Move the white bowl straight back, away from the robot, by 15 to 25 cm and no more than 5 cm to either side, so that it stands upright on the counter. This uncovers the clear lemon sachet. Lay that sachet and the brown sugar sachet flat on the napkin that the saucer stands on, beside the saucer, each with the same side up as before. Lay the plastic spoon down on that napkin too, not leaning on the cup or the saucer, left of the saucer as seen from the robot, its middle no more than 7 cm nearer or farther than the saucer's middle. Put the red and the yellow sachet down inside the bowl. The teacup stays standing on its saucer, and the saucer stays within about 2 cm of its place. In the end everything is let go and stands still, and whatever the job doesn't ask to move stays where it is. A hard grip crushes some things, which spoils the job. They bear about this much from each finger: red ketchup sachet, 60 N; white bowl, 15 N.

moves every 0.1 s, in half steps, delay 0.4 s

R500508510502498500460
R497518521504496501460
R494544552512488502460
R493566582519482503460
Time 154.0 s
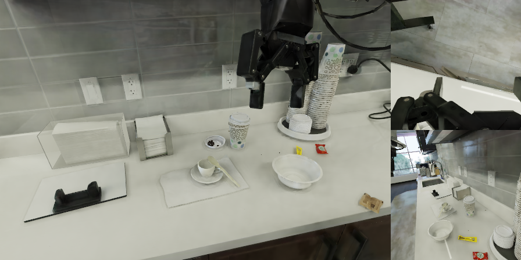C529 R530537326493595468414479454089e635460282

R492594613525474504469
R491612633527470506478
R491622643530468507488
R490624648532468509500
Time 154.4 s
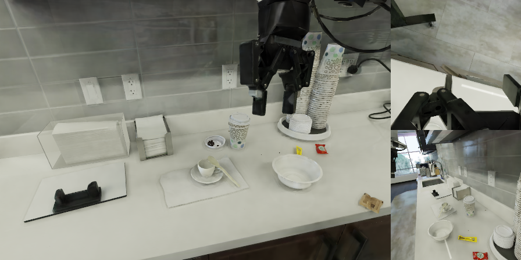C529 R529540329494595471415480452063e633460284

R490624648532468509500
R489622646532466511500
R489620644530468511500
R489618644530468511500
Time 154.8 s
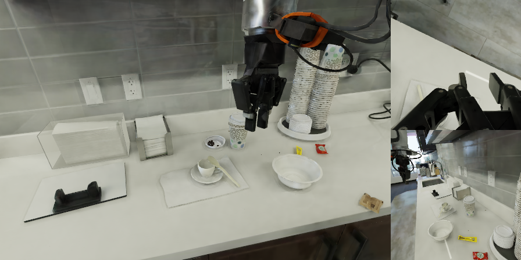C529 R527557350493599485424486437036e626460291

R492610635528470512500
R490602625526472512500
R493584605522476511500
R492570588520480509500
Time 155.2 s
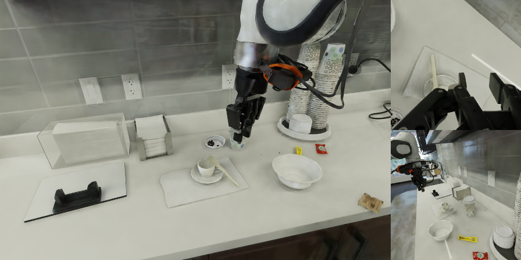C529 R525575371489599500434492425036e618462302

R493546566515484506500
R492528552511488504500
R494510535509490503500
R494500527506492501500
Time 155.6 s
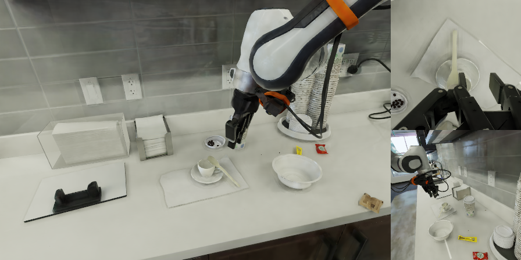C529 R524590387482598509443497418036e611466311

R497496521504494501500
R499496516504496501500
R501498516
R500498514
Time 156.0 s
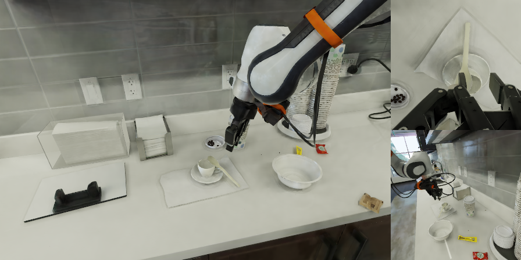C529 R523594391480597511446499416036e608468315

R500500514
R500500510
R499502506
hold
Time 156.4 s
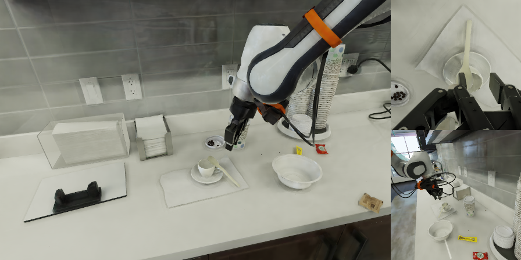C529 R523593392480597512447499415036e608468316

hold
hold
hold
hold
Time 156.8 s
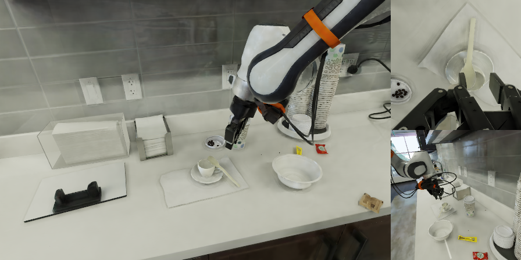C529 R523594393480597513448500415036e608469316

R498514498500502500500
R496528499500504502500
R490572500503510506500
R486610498505518507500
R487636492505522507500
R488646488503522508500
R490626489503516506500
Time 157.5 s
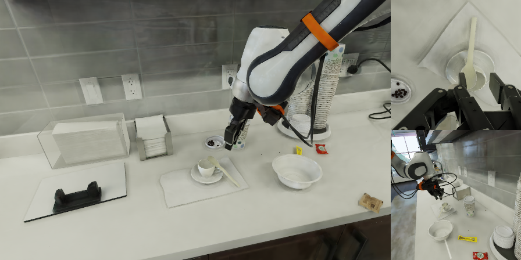C529 R523595394479597513448500415036e606470318

R495602493501512504500
R498568498500508502500
R496542501500508500500
R494520503500506500500
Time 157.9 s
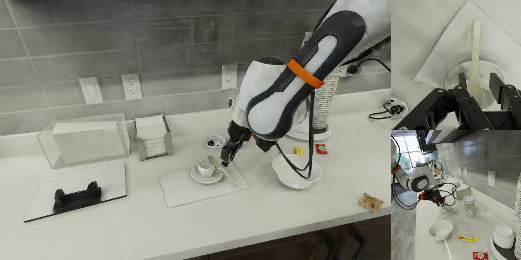C529 R521616394476595518441501419036e598477325

R494506503500506500500
R494500501
R496498499500506500500
R498498498500506500500
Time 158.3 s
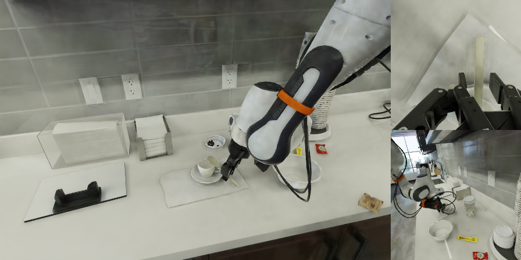C529 R521626393476595518440500420036e593483330

R499500496500506500500
hold
hold
hold
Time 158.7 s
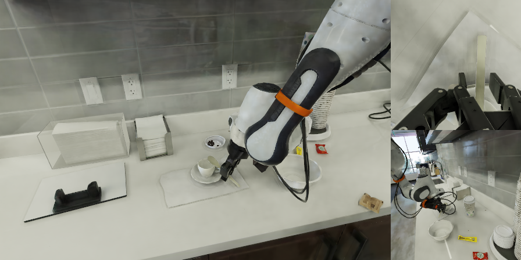C529 R520626394476595519440501420036e593483330

hold
hold
hold
hold
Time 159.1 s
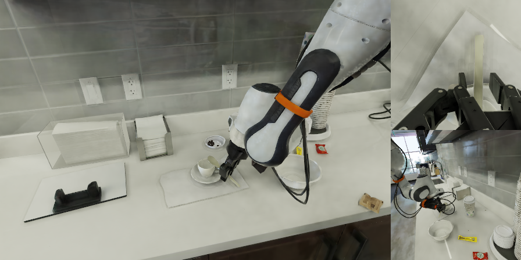C529 R520626393476595519439501421036e592483330

R502500498500500500464
R502498498500500500464
R502498498500500500467
R502498498500500500476
R502498498500500500485
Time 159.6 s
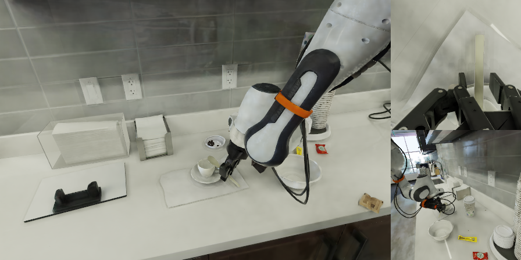C529 R520626394476595519438501421034e592483330

R502498498500500500490
R502482498500500500490
R502468498500500500490
R481430493495506497490
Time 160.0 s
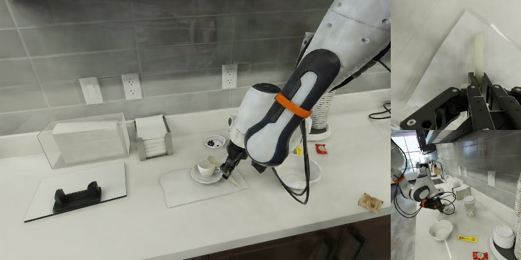C529 R520626394476595519438501421011e592483329

R462396488491512493490
R410402472477532482490
R364420461463552472490
R327452455454564467490
R312482464450566470490
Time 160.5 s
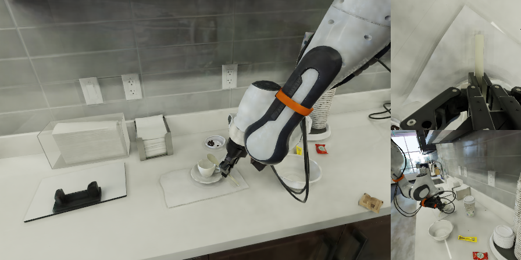C529 R519623394476595520437501422011e592482328

R351510482462550478490
R365550494463546484490
R375576492459548486490
R400592494466536491490
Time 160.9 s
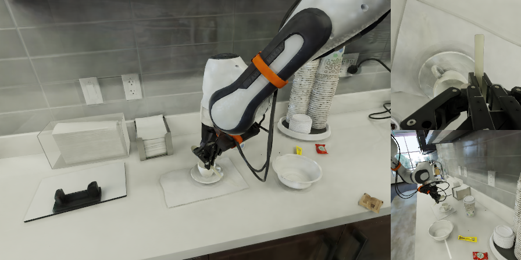C529 R502609386491599507420497440011e587482321

R418600495477520496490
R446590495484508499490
R464570492486504500490
R474546488488502502490
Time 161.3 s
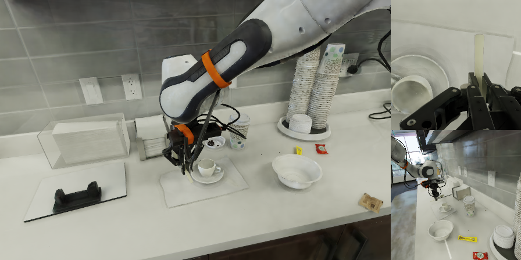C529 R485613383500600492407497463011e575497325

R478530489488502502490
R482514487488502504490
R482504487488502504490
R484500486488502504490
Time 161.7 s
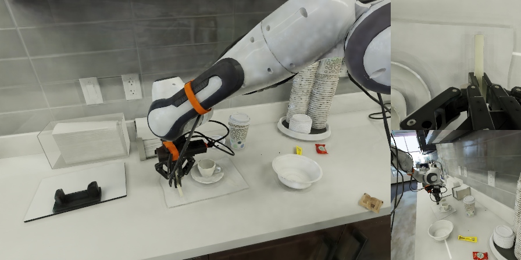C529 R479628384502599489405498468011e568512329

R486498486488502504490
R486498486488502504490
R488500486488502502490
R492500487490500502490
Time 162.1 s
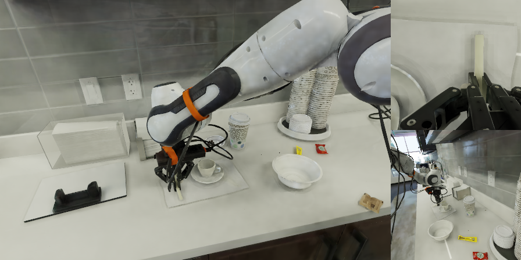C529 R478630384502599489405498468011e567515329

R495500493492500501490
hold
hold
hold
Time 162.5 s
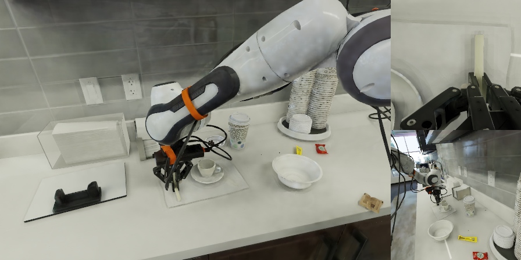C529 R477630383501599486405497469011e567515330

hold
hold
hold
hold
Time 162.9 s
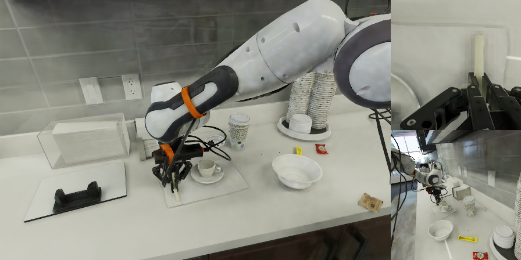C529 R476630383500599484405495470011e567517330

hold
R502498500502500500516
R502498500502500500516
R502498500502500500516
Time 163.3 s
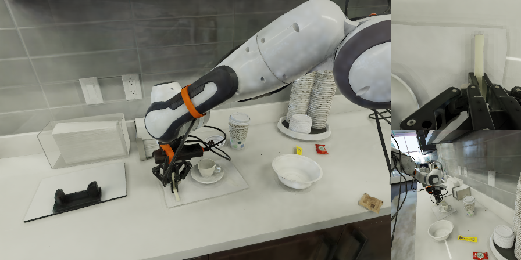C529 R476630383500599483405495469011e567517330

R502498500502500500507
R502484502
R503470504
R503428506502504500500
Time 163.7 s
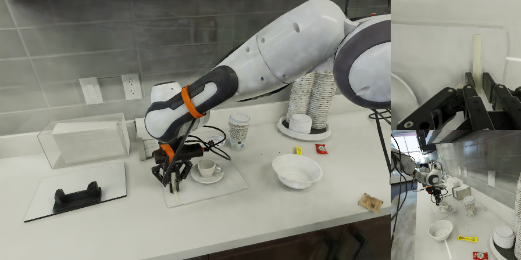C529 R476630383500599483405495469023e567517330

R507390507502508500500
R552374520504516497531
R598374531506524497531
R652414538505528495529
